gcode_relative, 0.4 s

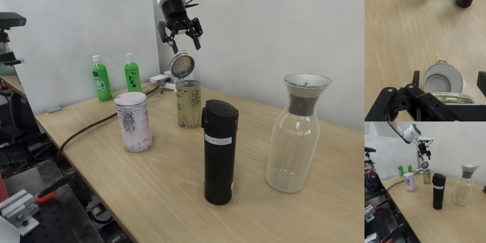R 634 147 264, -13 -57 -81, -97 25 -2, 78. Camera 130 -403 392, 57 68 -46, 75 -66 -6

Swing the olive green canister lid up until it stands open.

G91 G1 X-1.9 Y-6.4 Z-16.5 A7.7 B-2.1 C-0.4 S77.9
